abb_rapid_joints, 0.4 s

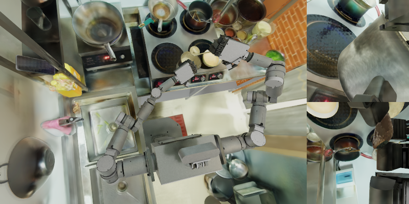R joints -12 55 -128 98 86 -52 120, 547 -302 730, 65 -26 -71, -67 -64 -38, 0, tips -62 -83 120, -60 -94 119, -31 -91 90, -6 -90 63. L joints -142 -114 -54 46 -109 -23 -58, 528 -171 512, 40 -14 -90, 68 -61 40, 0, tips -57 103 102, -55 108 108, -26 117 109, -11 105 31. Camera 169 217 1399, 19 -13 -97, -18 -98 10
T_ROB_R: MoveAbsJ [-12.2,54.9,-127.9,98.0,86.0,-51.9,120.1], vmax, fine, tool0;
T_ROB_R: g_MoveTo 0.0;
T_ROB_R: Set_thumb [-62.2,-83.2,120.4];
T_ROB_R: Set_index [-59.7,-94.1,118.6];
T_ROB_R: Set_middle [-31.3,-90.8,90.3];
T_ROB_R: Set_ring [-5.6,-89.6,63.0];
T_ROB_L: MoveAbsJ [-142.3,-114.0,-54.5,46.4,-108.6,-22.6,-58.1], vmax, fine, tool0;
T_ROB_L: g_MoveTo 0.0;
T_ROB_L: Set_thumb [-57.1,102.8,102.0];
T_ROB_L: Set_index [-54.8,108.4,108.1];
T_ROB_L: Set_middle [-26.1,117.2,109.4];
T_ROB_L: Set_ring [-11.3,104.7,31.2];

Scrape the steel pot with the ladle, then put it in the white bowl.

T_ROB_R: MoveAbsJ [-10.9,54.8,-126.0,97.9,86.6,-51.8,120.2], vmax, fine, tool0;
T_ROB_R: Set_thumb [-62.0,-83.5,120.1];
T_ROB_R: Set_index [-59.6,-93.9,118.3];
T_ROB_R: Set_middle [-31.3,-91.1,90.9];
T_ROB_R: Set_ring [-5.7,-89.5,62.7];
T_ROB_L: MoveAbsJ [-144.7,-113.0,-52.2,47.8,-107.0,-21.0,-63.5], vmax, fine, tool0;
T_ROB_L: Set_thumb [-58.0,103.1,101.6];
T_ROB_L: Set_index [-54.8,108.5,108.2];
T_ROB_L: Set_middle [-26.1,117.4,109.6];
T_ROB_L: Set_ring [-11.4,104.7,31.0];
